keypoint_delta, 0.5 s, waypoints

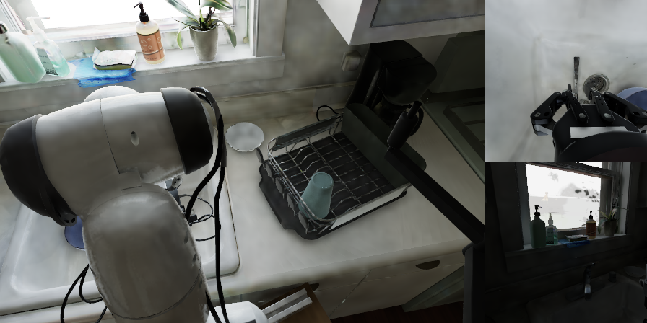R -240 896 444, 0 100 -2, -96 -1 -28, 37. Camera 835, 0 78 62, 100 0 0

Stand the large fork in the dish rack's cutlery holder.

R491611487503499506495500502
